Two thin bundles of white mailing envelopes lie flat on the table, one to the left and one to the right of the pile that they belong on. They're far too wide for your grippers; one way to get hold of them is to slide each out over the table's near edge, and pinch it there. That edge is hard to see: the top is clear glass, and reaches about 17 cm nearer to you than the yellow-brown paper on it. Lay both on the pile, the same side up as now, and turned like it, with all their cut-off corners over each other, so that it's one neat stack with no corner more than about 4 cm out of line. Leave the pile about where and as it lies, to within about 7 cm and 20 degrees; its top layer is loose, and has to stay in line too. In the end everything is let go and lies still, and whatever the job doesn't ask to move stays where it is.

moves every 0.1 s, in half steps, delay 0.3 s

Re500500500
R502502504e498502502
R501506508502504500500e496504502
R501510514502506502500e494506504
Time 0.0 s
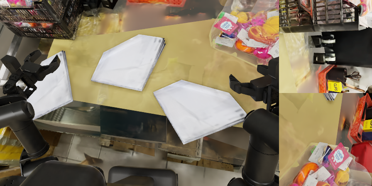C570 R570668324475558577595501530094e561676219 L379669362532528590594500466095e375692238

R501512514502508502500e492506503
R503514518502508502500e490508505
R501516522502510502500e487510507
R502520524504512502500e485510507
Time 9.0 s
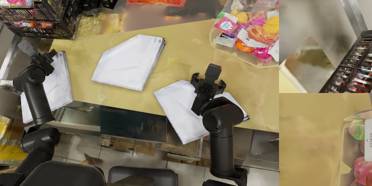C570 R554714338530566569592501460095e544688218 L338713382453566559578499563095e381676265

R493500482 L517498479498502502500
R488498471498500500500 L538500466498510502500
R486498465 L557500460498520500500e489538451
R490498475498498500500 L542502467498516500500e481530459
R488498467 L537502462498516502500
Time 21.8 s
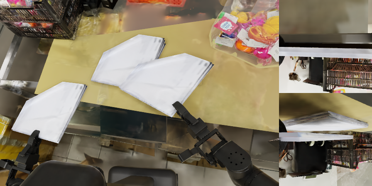C570 R510691302440508580498400508007e584629202 L349710279524500597500400499007e359660158

R489496547500488498494
R482502559496482500494
R479494571500482498494
R489496549502490498494
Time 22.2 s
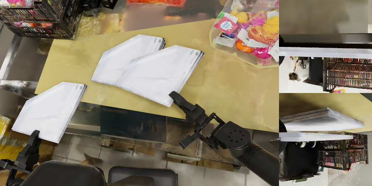C570 R507691312431509572497401510007e584628217 L349710279524500597500400499007e359660158

R491498538500490500494
R490500535498490500494
R489496537500492498494
R492496530500492500494
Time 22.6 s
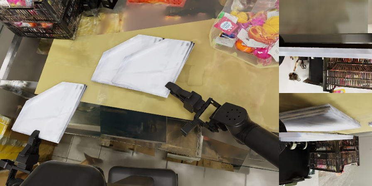C570 R503691322424510564496401510007e581627230 L349710279524500597500400499007e359660158

R494496526500494500494e484490537
R497498522e486490531
R497498516500496500494
R497500514
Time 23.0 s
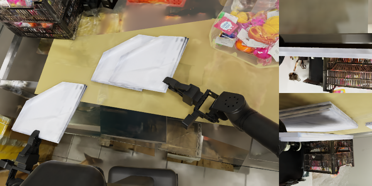C570 R501690328420510560495401510007e578626238 L349710279524500597500400499007e359660158

R497498516500498500494
R495500512498496500494
R495498512
R497498510
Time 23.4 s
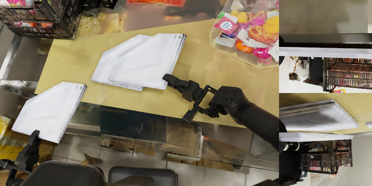C570 R501690331419511558495401511007e576625243 L349710279524500597500400499007e359660158

R498498506
hold
hold
hold
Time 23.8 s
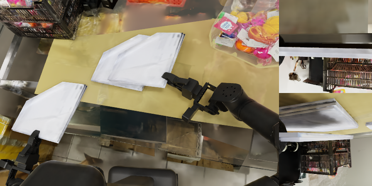C570 R500690332418511556494401511007e574625245 L349710279524500597500400499007e359660158

R482500507
R463502512
R441504514
R431506517
R445504510
R453506509500500498494
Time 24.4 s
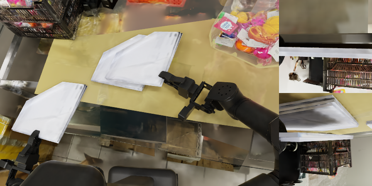C570 R495690334418511557495401511007e573625247 L349710279524500597500400499007e359660158

R459510511
R455508507
R467508508
R478512505
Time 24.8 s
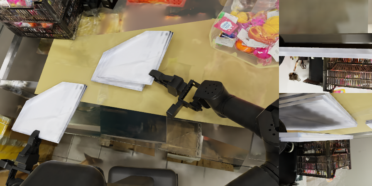C570 R483692337419511557494401511007e569627253 L349710279524500597500400499007e359660158

R488516503
R494518504500502500494
R494514504
R494510504
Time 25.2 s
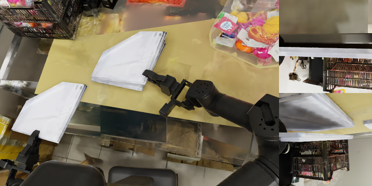C570 R479694338418511557494401511007e566628256 L349710279524500597500400499007e359660158

R494508504
R496508504
R494510502
R496506502
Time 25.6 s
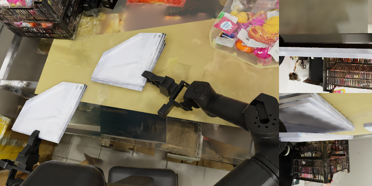C570 R477696338419511557494401511007e565629257 L349710279524500597500400499007e359660158

hold
hold
hold
hold
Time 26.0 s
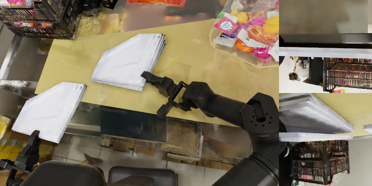C570 R477698339419511557494401511007e564630258 L349710279524500597500400499007e359660158

hold
R500496502498500496518
R500492502496500494518
R498488504493500484527
R498494502490500473518
R496492502488500471519
R496496502488500469512
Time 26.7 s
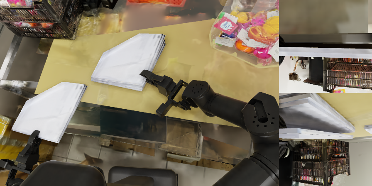C570 R476697339420518557488402514025e565627257 L349710279524500597500400499007e359660158

R496500500488500469510
R496502500488500471505
R498506498488498471500 L500474500
R500508496488498471500 L500448500
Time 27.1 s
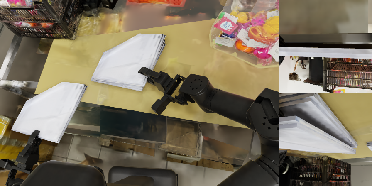C570 R476696340427540555467408523044e565619257 L349710279524500597500400499007e359659157

R510506495493500482500 L504428506
R517502491498500494500 L509424511
R525508490 L513422513
R516506493 L507450509
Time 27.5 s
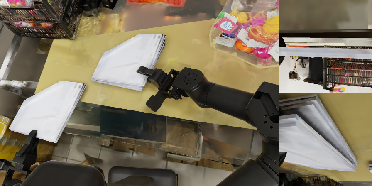C570 R475697340434556551452417529046e564614258 L349703279524501597500400500007e360656155

R519506491 L522470524500498500493e494488498
R527506488 L537478541e496502504
R535510484 L559472550500502500493
R523506489 L536480534
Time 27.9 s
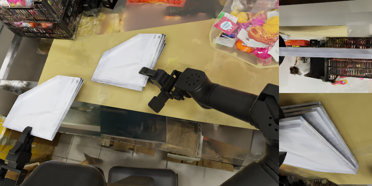C570 R479698339435556551452417529047e566614256 L351693282523501597501400501007e360652153

R523502489 L536482534
R527500486 L543490545
R535500482e513490479 L559484554500502498493
R523502487e509490487 L538486537e491520517
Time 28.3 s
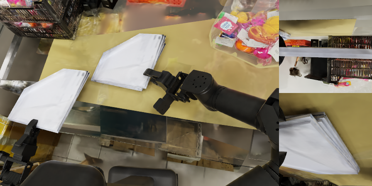C570 R484698337435556551452417529047e568613253 L360691289523503597501400503007e360655154

R537496490500502500500 L540486537
R555490490500506502500 L547490543
R567488490500510502500 L561484552500500500493
R541494491 L540484537
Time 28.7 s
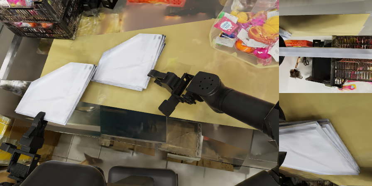C570 R489697334435556551452417529047e571613248 L368690297523504597501400504007e360660157

R537488484498506502500 L544484533
R545478479498508504500 L549490539
R556474478500510504500 L563484546502502498493
R533484482 L542486533e500530530
